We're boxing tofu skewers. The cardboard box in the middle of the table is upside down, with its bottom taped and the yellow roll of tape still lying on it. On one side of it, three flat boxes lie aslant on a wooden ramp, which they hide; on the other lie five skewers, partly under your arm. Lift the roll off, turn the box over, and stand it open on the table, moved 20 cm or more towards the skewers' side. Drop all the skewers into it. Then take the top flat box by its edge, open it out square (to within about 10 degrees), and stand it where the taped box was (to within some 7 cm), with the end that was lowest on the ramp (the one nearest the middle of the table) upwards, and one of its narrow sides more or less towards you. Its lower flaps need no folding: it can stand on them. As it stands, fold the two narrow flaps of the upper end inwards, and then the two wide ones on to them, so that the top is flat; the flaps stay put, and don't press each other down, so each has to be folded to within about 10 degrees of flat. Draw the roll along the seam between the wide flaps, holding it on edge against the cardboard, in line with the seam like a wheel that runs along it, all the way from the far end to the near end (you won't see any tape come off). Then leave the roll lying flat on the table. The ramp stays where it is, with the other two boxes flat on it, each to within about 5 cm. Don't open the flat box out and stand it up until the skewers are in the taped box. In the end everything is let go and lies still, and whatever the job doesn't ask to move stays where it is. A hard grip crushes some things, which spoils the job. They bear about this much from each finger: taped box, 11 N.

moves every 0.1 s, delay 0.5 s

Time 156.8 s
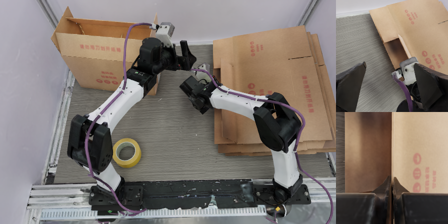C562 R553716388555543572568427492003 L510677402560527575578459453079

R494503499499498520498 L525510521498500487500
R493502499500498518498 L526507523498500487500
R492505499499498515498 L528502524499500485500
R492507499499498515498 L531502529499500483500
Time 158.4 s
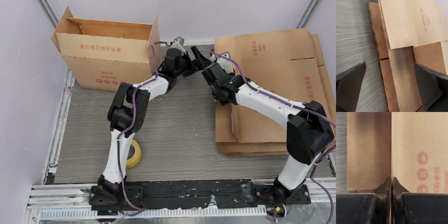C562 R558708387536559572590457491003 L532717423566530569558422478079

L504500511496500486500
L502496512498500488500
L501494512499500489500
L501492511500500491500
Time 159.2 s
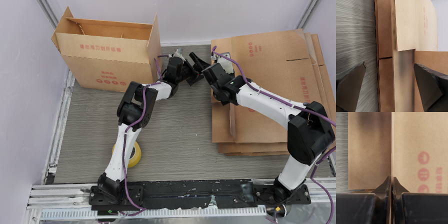C562 R556709387531561572592463491003 L536729424572527564538408496079

L499494509502500495500
L499490509503500496500
L499488509504500496500
L499488509504500497500
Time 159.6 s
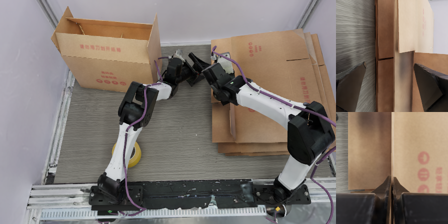C562 R556709387531561572592463491003 L537730425573526563534406500079

L499489509504500497500
L498491508504500498500
L498495505
hold
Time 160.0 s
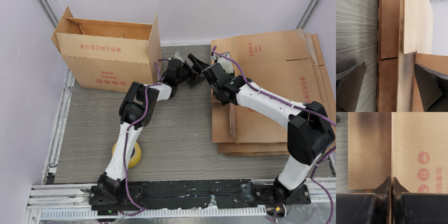C562 R556709387531561572592463491003 L537732425574526562531405502079

L501502499
L501502499
L501501499
hold
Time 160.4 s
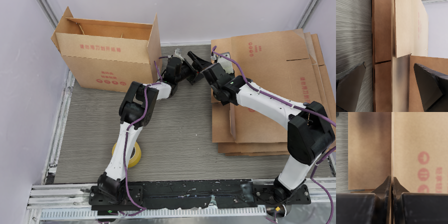C562 R556709387531561572592463491003 L537729427574522563529404499079

hold
hold
hold
L506500497
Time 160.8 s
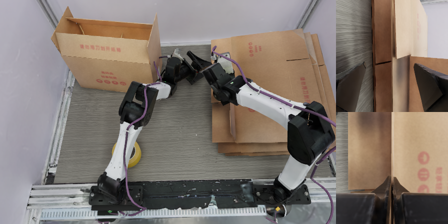C562 R556709387531561572592463491003 L536729427574521563529404499079

L510500495
L518497491
L522494489
L521494490
L518491491500499499500
L512489495500498498500
L510487497500497498500
L508486498500497498500
L506486499501497498500
L507486498501497494486
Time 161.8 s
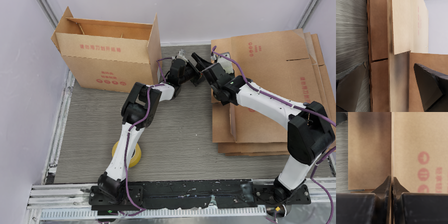C562 R556709387531561572592463492003 L542729424576522562529404498079

L509485496501498490486
L509486496500498487490
L508492495499498486493
L506501494498499487494
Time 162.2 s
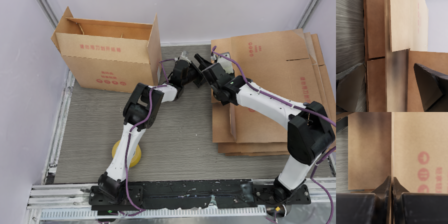C562 R556709387531561572592463492003 L545729423575522562528404500079

L504507494497499491460
L503506494498499495460
L502503495498499497460
L502497495500499498474
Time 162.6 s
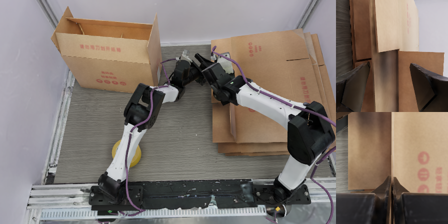C562 R556709387531561572592463492003 L547724423577514563519402498065

L502496495501499498481
L502497495501499499494
L501500496
R498500501 L501500497
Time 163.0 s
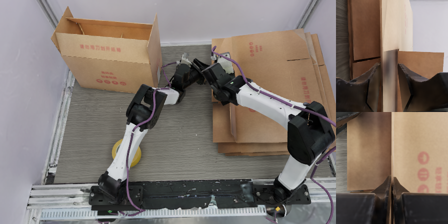C562 R557709387532561572592462491003 L548725422577510563512401501025

R498500502 L501499498
R497500502 L500498499
R497499502 L501498499
R497499502 L501498499
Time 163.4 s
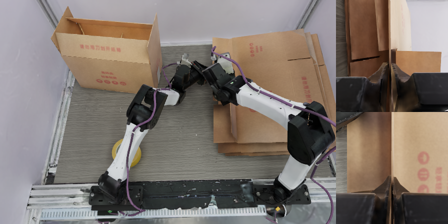C562 R557709387533561572592461492003 L548725422577508564510400501003

R498499502 L500498499
R498500502 L500498499
R497499502
R497499502 L501498500
R498499502 L501497500
R498499502 L501498500
R498499502 L501498500
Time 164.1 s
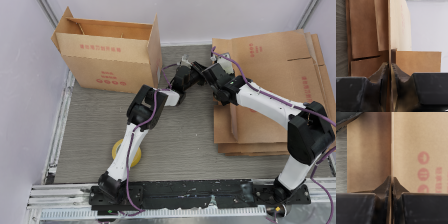C562 R557709387533561572592460492002 L548725421576508564509400501003

R498499502 L501498500
R498499502 L501498500
R498499502
R497496503502500504498 L501500500501501501498
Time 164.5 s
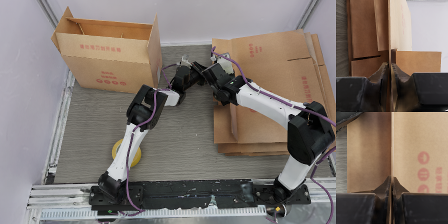C562 R557710387532562572592461492002 L548725421576509564510401501003

R497493505502500507498 L501502500501501503498
R496485508503500514498 L502506499501501508498
R493477511504500521498 L502511499502501513498
R491465516505500528498 L502512498502501514498
R489453520507500532498 L503511496503501514498
R488445525508500534498 L505510493504502512498
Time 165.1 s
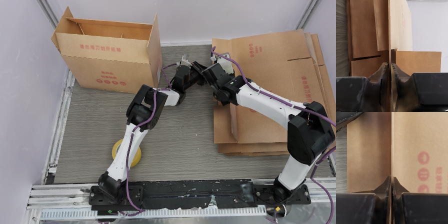C562 R557710387532562572592461492002 L548725421576509564511401501003

R489444527508500534498 L506508489503503510498
R491445530507501533498 L507504484502503507498
R492448531506501531498 L507502479501503504498
R494461522504501523498 L507500481500503501498
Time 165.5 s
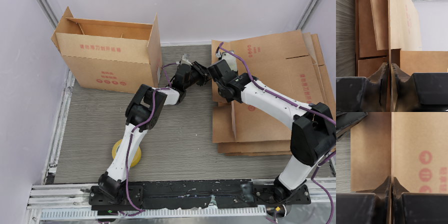C562 R556708388524566571596474492002 L547728421574517565520402503003

R495467521502500521498 L507498480500503498498
R494473520499499520498 L503497480500502495498
R491480516498497517498 L500498484499501495498
R491474514498497517498 L499491481500501492498
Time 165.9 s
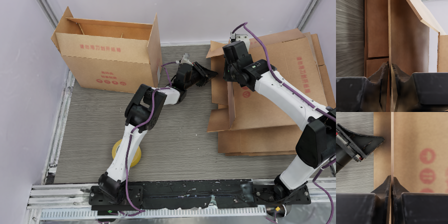C562 R554693396504566575599505491003 L546730420572522566529404500003

R491469510498496517498 L498484478500500489498
R489460505499496517498 L494476470500500486498
R488454499499496517498 L493469466500499485498
R486452489500495517498 L491462466500499485498
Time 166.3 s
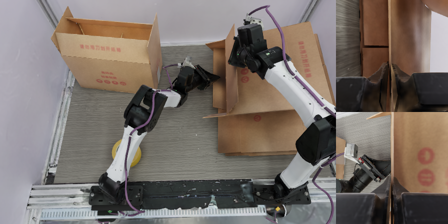C562 R555682404494562578596525488002 L548729414573523564530405499003

R485451485500495517498 L489458468500499486498
R485451479501495520498 L484456472501498489498
R488451475501495521498 L480454474501499492498
R491450470502495522498 L477452475501499494498
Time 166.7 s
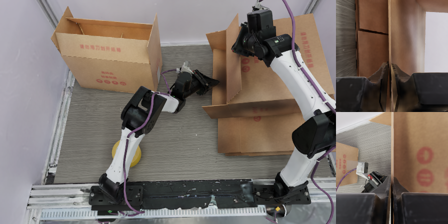C562 R557673409489561579593535487002 L546726406575519563525403501003

R495446465503495523498 L476448477502499495498
R497441461503495523498 L475445478503500496498
R498440461503495523498 L473444480503500496498
R496445463502494522498 L471448480502500498498
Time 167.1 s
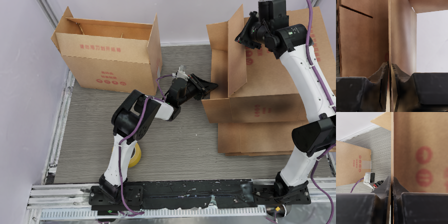C562 R556661406483558579588545487002 L542716395576514563517401502003

R496454464501494522498 L469454481501500500498
R494466466500494521498 L469462484500500503498
R494474469500495520498 L469467486500500504498
R493483475499495516498 L476477491500501504498
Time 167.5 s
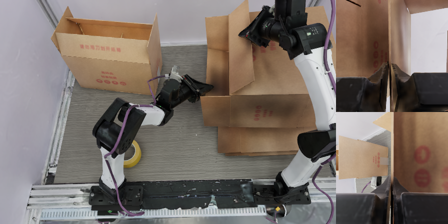C562 R557648399473552581579561488002 L535702386576514563517401502003

R492490480499495515498 L474480494499500505498
R491493483499494515498 L472480496499500507498
R491496486499494514498 L475483499499500507498
R492489483501494515498 L473475499501500507498
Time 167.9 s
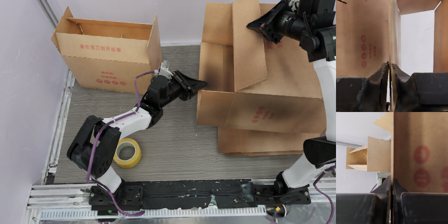C562 R559634391463542583565575491002 L526686378576513564518402499003

R492483481502494516498 L473469499503500507498
R493485482502494514498 L476472499502500507498
R492485481502494514498 L473471498502500507498
R492488482502494514498 L472471498502501508498
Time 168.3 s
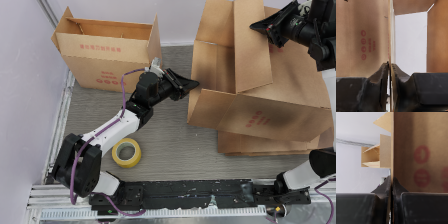C562 R559631386459537583555583491002 L518679374575518563524403500003

R493492484501494513498 L475478499501501507498
R491495484501494510498 L471477499501501507498
R489497484500494508498 L469477499501501507498
R488499486500494506498 L471481500501501506498
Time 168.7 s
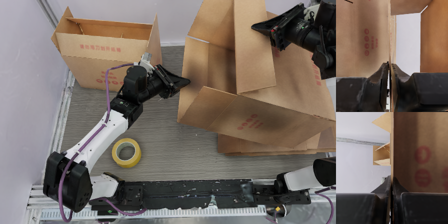C562 R558627382454530584544590492002 L510671371573523564530405499003

R487501486500494504498 L469480500501501506498
R485504486500495503498 L467481499501501506498
R485506487500495502498 L470484501501502506498
R485507486500496501498 L467482500501502506498
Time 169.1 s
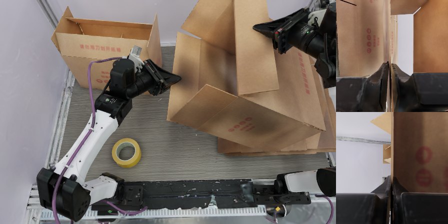C562 R558625379451524584535594494002 L503663369572526564535406498003

R485508485500496500498 L465481500501502506498
R486508487500496499498 L470484501501502505498
R486515488500496497498 L470486503501502504498
R485523489499497495498 L470491505500503504498
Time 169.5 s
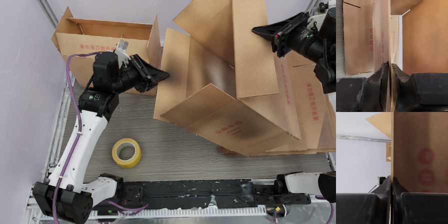C562 R556625377450522584531595494002 L492655366570530565540408498003

R484535492498498491498 L468493507499503503498
R484542493498498488498 L469493508499503502498
R486545495499498486498 L473497508
R488545496499498486498 L478499508
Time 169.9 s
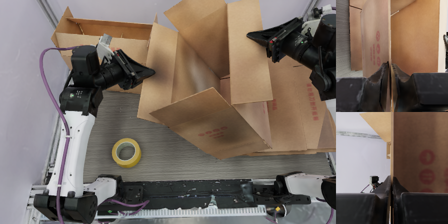C562 R553627373448521583530595495002 L482648364568532566544410497003

R492537497500497487498 L484499509
R495531498500497489498 L489502510
R497527498501498491498 L492504511502502498498
R498527498501498492498 L493505511502502498498
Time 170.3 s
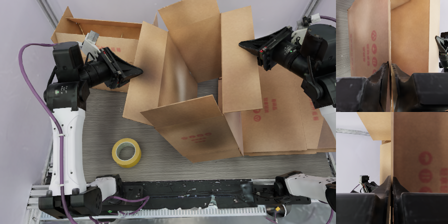C562 R548634371449525582534594493003 L474645362568535565547412498003

R499526497501498492498 L494508511501502497498
R500523498501497493498 L495508511502502497498
R500520498502497493498 L495507510502502497498
R500518498502497494498 L495506510503502497498
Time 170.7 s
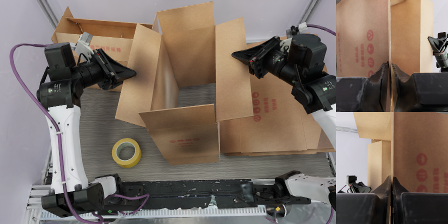C562 R546642371450529582540591492003 L469646362567537565549413499003

R500517498503497494498 L495504510503502497498
R500517498502497494498 L495504510503501497498
R500514498502497494498 L496502511503501497498
R500512498502497494498 L495499511503501497498
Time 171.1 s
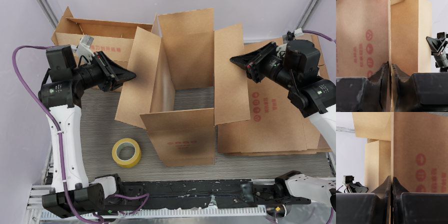C562 R545647371451531581542590491003 L469649362567537564549413500003

R500510498502497494498 L495497511503501497498
R500510498502497494498 L495497511503501498498
R500510498502497494498 L495497511503501498498
R500510498501497494498 L495497511502501497498
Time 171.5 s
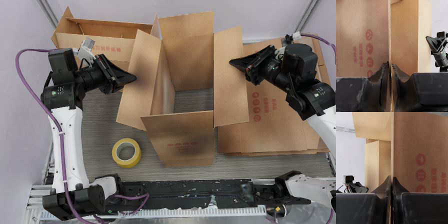C562 R545650370451531581542590491003 L469652362568537563549413500003

R500510497501498494498 L496498510502501498498
R500510497500498495498 L496499510
R500509498500498496498 L497501508
R500505498500498497498 L497501506
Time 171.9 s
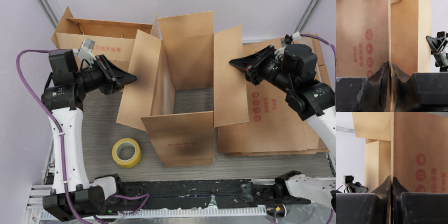C562 R545650371451530582542590492003 L469652362568537564549413499003

R499502498 L497500503
R499501498 L497501502
L497501502
L497501502
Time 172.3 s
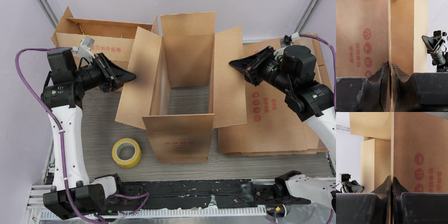C562 R545652371451530582544589493003 L469651363570534563546412496003

L497501502
L497501502
L497501502
L498501502
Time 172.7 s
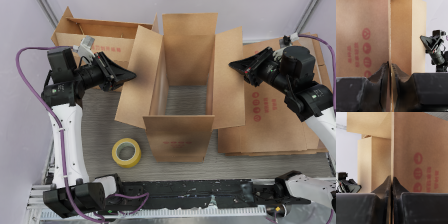C562 R545653370451531581546588494003 L469651364571533562546411495003

L498501501
L498501501
hold
hold
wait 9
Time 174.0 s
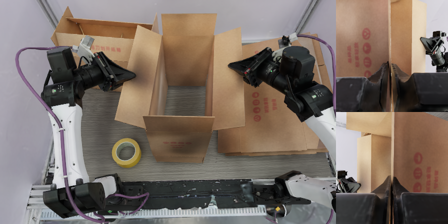C562 R545653370450532580547588494003 L468652364570534563546411496003

hold
R501501501 L500502500
R501503501 L500505500
R501507500 L500508500
R500511500 L500512500
R501513501 L500515500
R501511503 L500515500
R501507504 L500512501
R501504504 L500509501
R501502504 L500507501
R501501504 L500506501
R501501504501502500533 L501506501501500500533
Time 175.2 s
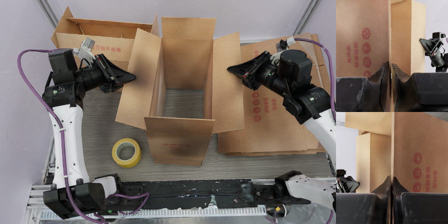C562 R544657369449533579547588493003 L468654364570535563546411498003

R501500504501502500533 L500506500501500500533
R501500503500501501527 L503505499501502499527
R498502503 L510502493500506497500
R497503502498500503500 L512498491501507497500
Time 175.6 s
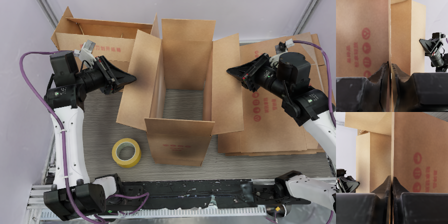C562 R544658369449533579547588494003 L468656364569535563546411497003

R497503502498500503500 L511496491501506497500
R497502501498500502500 L510497492500506497500
R502499501 L503496495500504498500
R506498500 L496496498499503498500
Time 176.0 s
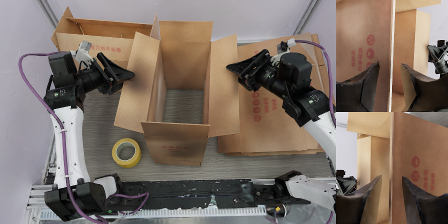C562 R545658369451532581549587496034 L465658367564536568549413500034

R516493499 L483492501
R523489496 L472488503
R528484493 L464485504
R530478489500496500500 L463485501499502501500
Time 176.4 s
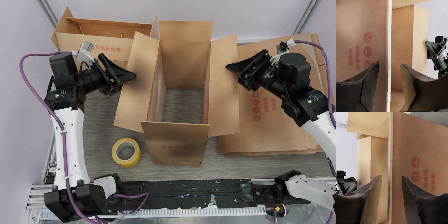C562 R545658369451531581548588495034 L466657365567534566548412497034

R525474489504493497500 L475487494502505503500
R519475491506490494500 L484488489504508505500
R508478497509486489489 L500489483509512507488
R501480503511484485489 L508488480512514509488
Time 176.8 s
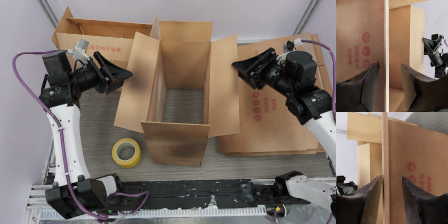C562 R551658372454532583546588492034 L462654366568533566546411496034

R498484510513483482485 L512488479515515511485
R498487512514483481492 L515488479517516512492
R499487512515484481488 L515486479518515512488
R499485510515485483493 L516488480517515510492
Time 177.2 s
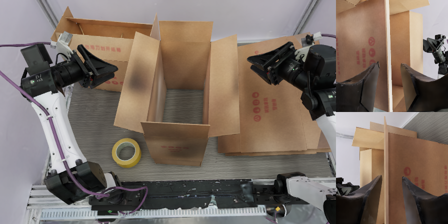C562 R562653373454530584548588495033 L453649366568532565549414491033

R498485507514487486495 L513489482514512508495
R498485505512489488500 L511489483512510507500
R498485503511490490500 L510490485510508506500
R499484504511491491500 L510490485509508505500
